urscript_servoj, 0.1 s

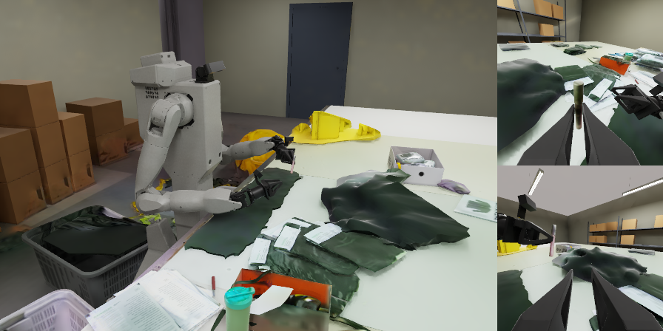R joints 16 -12 11 112 -16 11 28, 494 -52 191, 71 64 29, 67 -74 0, 30. L joints -5 26 -7 -123 25 35 30, 520 104 244, 64 -74 -22, -74 -66 10, 13. Camera 928 -1651 881, -32 88 -34, 94 34 0
servoj([0.2810, -0.2111, 0.1932, 1.9538, -0.2745, 0.1952, 0.4858]) # right
rq_move(170) # right
servoj([-0.0888, 0.4519, -0.1135, -2.1406, 0.4399, 0.6131, 0.5164]) # left
rq_move(217) # left

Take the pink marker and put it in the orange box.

servoj([0.2368, -0.1975, 0.2166, 1.8998, -0.3114, 0.2519, 0.5371]) # right
rq_move(172) # right
servoj([-0.0598, 0.4104, -0.1724, -2.1284, 0.4415, 0.5711, 0.4787]) # left
rq_move(255) # left
